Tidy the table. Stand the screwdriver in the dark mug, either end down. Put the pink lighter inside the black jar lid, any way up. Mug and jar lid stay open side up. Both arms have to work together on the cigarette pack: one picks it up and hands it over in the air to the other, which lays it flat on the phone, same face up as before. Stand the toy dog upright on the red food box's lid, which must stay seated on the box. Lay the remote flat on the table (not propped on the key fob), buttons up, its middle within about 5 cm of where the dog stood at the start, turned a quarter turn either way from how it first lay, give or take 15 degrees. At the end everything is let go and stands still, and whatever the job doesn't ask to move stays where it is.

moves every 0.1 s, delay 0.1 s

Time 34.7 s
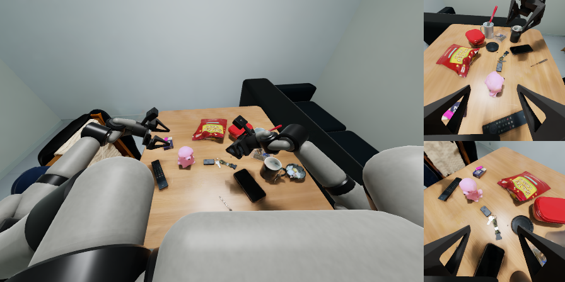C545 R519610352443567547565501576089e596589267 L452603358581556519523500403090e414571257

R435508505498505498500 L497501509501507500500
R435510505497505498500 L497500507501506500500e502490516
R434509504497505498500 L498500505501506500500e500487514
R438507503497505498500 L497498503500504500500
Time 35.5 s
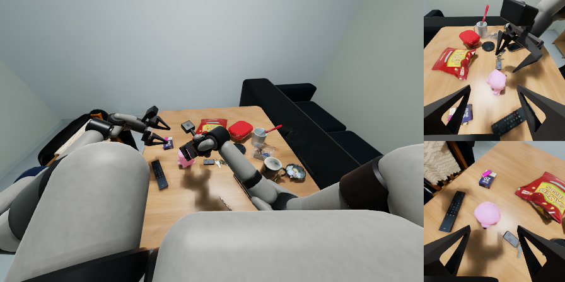C545 R474619355457574551575499566089e551598279 L451604361583555509510500401090e416567266

R490502496 L497498501
L496497502
R501501498 L498498501
R501501499
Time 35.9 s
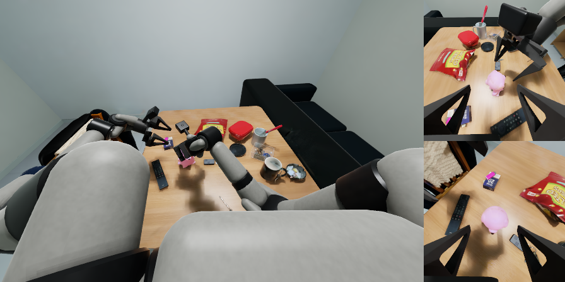C545 R469619354456575550576500565089e544598277 L451604361583555508510500400090e415566266

R501502498
hold
hold
hold
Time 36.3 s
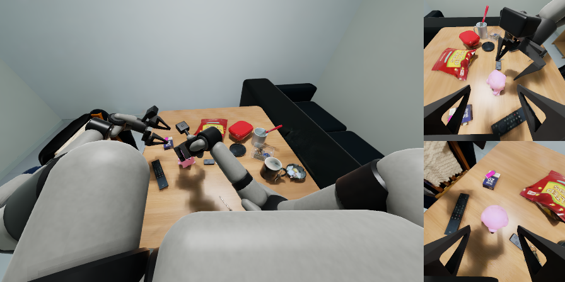C545 R470619354457575550576500565089e544598277 L451604361583556509510500401090e415565266

hold
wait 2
R496510505
R492520511
R488527515
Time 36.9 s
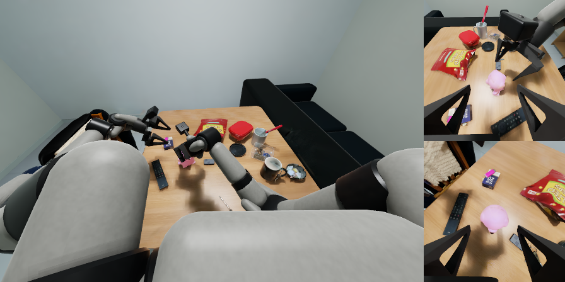C545 R469622355458576550576500565089e543598277 L451604361583555509510500401090e415565266

R487525517e485496501
R490518517e483497499
R489514512500502502500
R491512509
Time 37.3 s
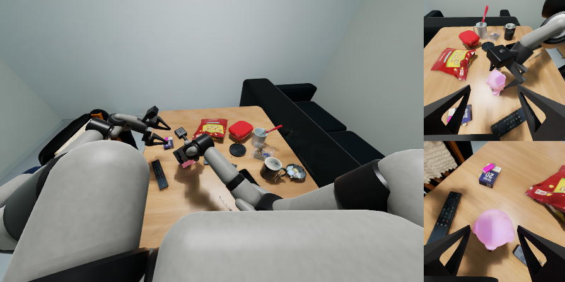C545 R465633360458576550576499565089e540597278 L451604361583555509510500401090e415565266

R494509509
R496505508
R497504507
R498501506501500501460
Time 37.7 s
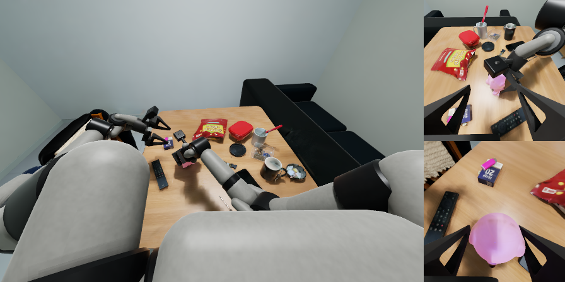C545 R463638361459576550576499565089e537596278 L451604361583555509510500401090e415565266

R499498504501500501460e496500497
R499497503500500502460e496501497
R499497502499501502460
R499497502500500502460
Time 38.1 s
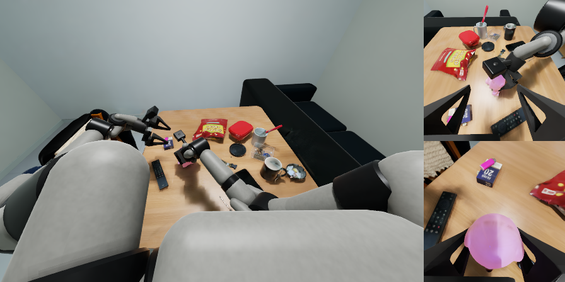C545 R463638363459576550576498565071e536596278 L451604361583555509510500401090e415565266

R499497502500500502460
R499487501
R499477501
R512475509500501500490
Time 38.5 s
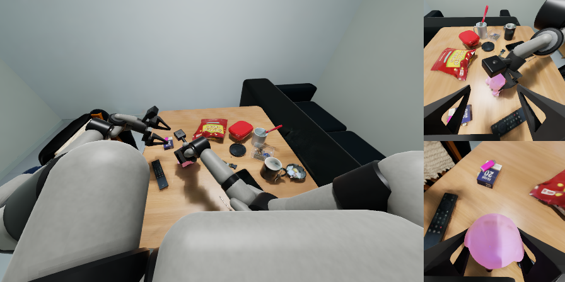C545 R463636363458576550577500564071e536596278 L451604361583555509510500401090e415565266

R525477519501502500490
R537476526
R544479526500502499490
R545477528500502499490
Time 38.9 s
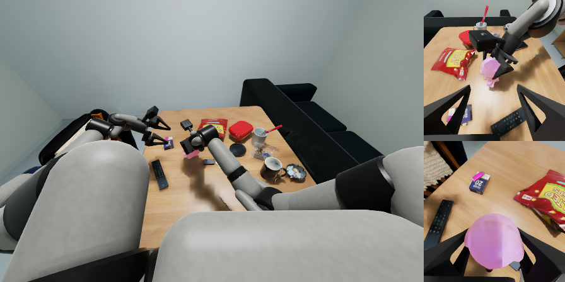C545 R473627370459575551578500562071e541595282 L451604361583555509510500401090e415565266

R543475529500502499490
R543475528500502499490
R543476528
R544477528501502500490
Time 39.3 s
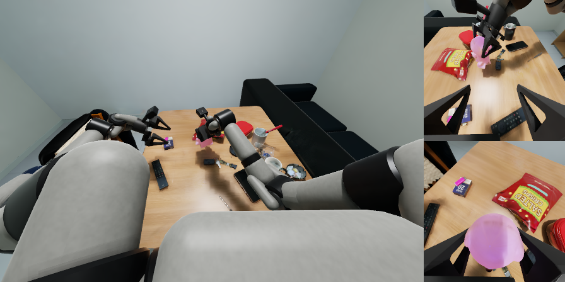C545 R490618382461576552580501560071e549591289 L451604361583555509510500401090e415565266

R545478529
R545479528500502499490
R546480529
R547484530500502499490
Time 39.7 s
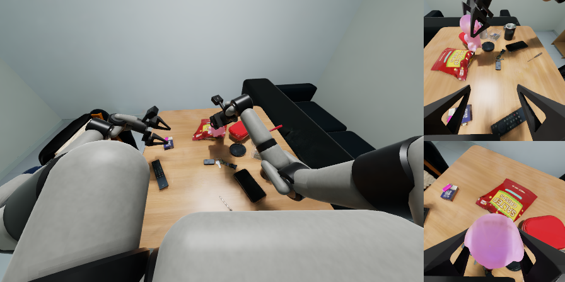C545 R507609393461575553582501558071e558584296 L451604361583555509510500401090e415565266

R548486531500503499490
R548489531
R546491531501502500490
R546500530501503499490
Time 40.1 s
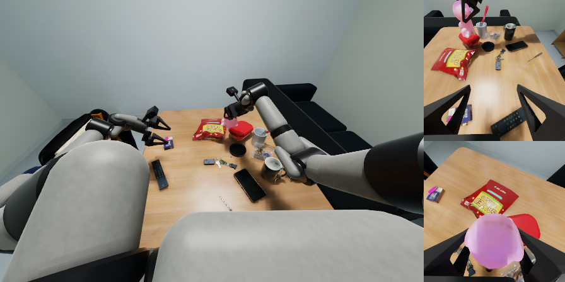C545 R526605406464576554583501555071e565574301 L451604361583555509510500401090e415565266

R543508528
R532516520500502499490
R525518514
R511511507
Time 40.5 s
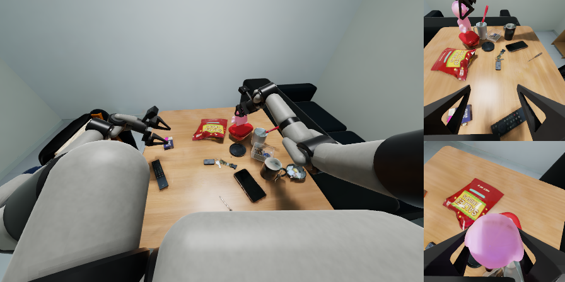C545 R541610415466576555585500552071e568567305 L451604361583555509510500401090e415565266

R502502503
R498495503
R499495503
R500496502
